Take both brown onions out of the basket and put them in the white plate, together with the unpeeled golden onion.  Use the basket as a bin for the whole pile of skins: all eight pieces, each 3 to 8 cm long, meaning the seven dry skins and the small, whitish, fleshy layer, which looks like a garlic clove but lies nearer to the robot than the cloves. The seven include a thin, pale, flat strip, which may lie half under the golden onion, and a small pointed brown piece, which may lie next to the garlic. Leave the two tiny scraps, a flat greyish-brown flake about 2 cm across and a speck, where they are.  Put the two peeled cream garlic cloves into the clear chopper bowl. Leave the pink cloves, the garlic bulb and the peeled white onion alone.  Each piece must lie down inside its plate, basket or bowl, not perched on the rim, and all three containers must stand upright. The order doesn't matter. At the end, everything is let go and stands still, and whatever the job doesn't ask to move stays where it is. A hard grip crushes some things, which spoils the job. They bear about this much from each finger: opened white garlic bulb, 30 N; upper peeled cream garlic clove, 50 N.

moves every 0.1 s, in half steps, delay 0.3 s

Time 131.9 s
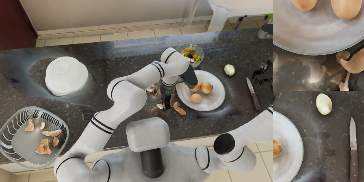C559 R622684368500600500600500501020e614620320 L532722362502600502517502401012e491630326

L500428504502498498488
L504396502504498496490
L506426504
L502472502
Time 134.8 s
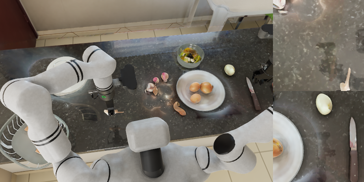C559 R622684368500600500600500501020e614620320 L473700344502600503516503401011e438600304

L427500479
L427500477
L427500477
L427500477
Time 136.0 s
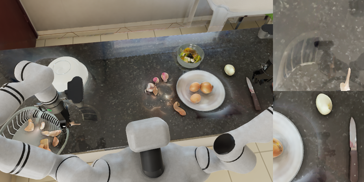C559 R622684368500600500600500501020e614620320 L429700330501600501516501401011e415607280

L429500477
L427502477
L427502477
L428500475
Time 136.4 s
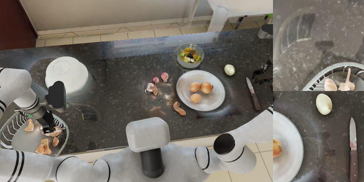C559 R622684368500600500600500501020e614620320 L417700327501600501516501401011e413609274

L428500475498496502490
L428502475
L429502477
L433516477
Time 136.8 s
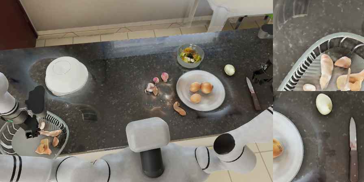C559 R622684368500600500600500501020e614620320 L401701322500600501516501401011e412610271

L437530480
L459544485
L479548490
L490546493
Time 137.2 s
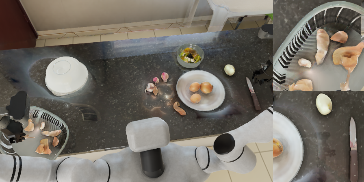C559 R622684368500600500600500501020e614620320 L389703318500600501516501401011e412610271

L494526494
L498522496
L500524498
L500524494
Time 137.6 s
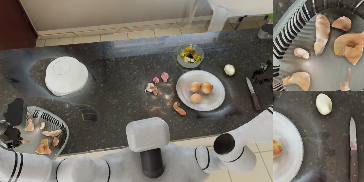C559 R622684368500600500600500501020e614620320 L386711317500600501517501402011e412610274

L500520496
L500518496
L498518496
L498518496
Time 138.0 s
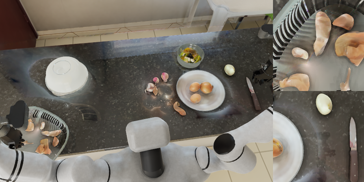C559 R622684368500600500600500501020e614620320 L386715317500600501517501402011e412609276

L500516496
L500510496
L500504496
L500500496
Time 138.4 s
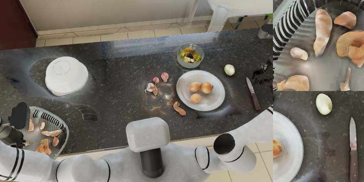C559 R622684368500600500600500501020e614620320 L386718317500600501517501402011e412609278

L498500496
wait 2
L498500498498500500527
L500500498498500500527
L502454500500502500523
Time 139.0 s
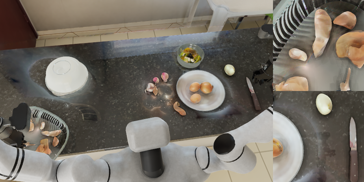C559 R622684368500600500600500501020e614620320 L386718317500600501517501402011e412609278

L504410500500502500506
L521406519504508500500
L540428527506514500500
L558460532506516500500
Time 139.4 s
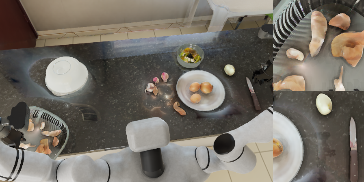C559 R622684368500600500600500501020e614620320 L387708317500600499516499401037e412610275

L564484533504514500500
L566494533502516500500
L566496533502516500500
L566498535502516500500
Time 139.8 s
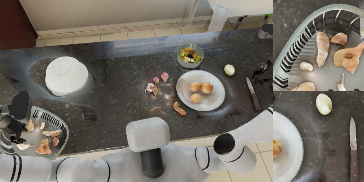C559 R622684368500600500600500501020e614620320 L398701323500600502507502400037e412610271

L568500535502516500500
L568500535502516500500
L568498533504516500500
L568498533504516500500
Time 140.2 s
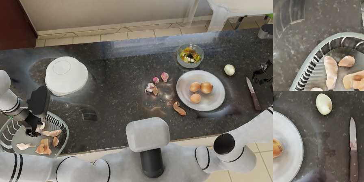C559 R622684368500600500600500501020e614620320 L411701329500600504498504400037e413609274

L568498533502516500500
L568500535502516500500
L568500533502516500500
L568500533502516502500
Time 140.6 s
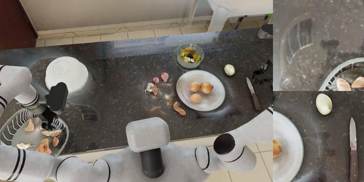C559 R622684368500600500600500501020e614620320 L423700335501600506490506401037e415607279

L568500533502516502500
L570500533502516500500
L568500531502516500500e541480539
L568498533504514502500e545482539
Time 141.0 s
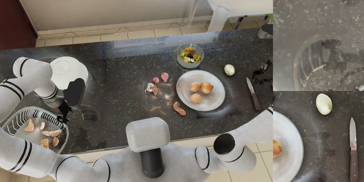C559 R622684368500600500600500501020e614620320 L436700342501600508480508402037e419604287

L570496535504516502500
L570498535502516500500
L566500533502514502500
L568500533504514502500
